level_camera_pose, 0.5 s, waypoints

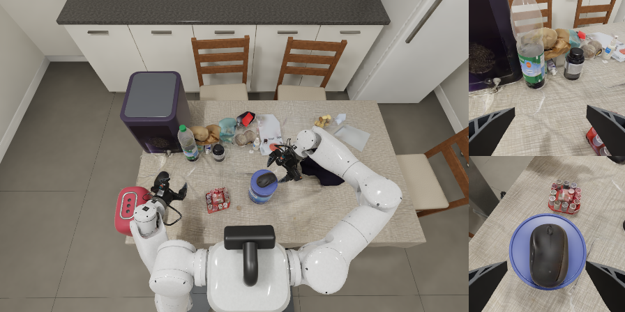R 194 1000 408, -48 84 -24, -45 0 89, 86. L -264 1018 367, 23 57 78, 96 -1 -28, 90. Camera 1246, 0 90 44, 100 0 0
R548750352452584476455500589086 L434754342523557578596499472090

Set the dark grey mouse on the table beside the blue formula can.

R541762349450584477457499590080
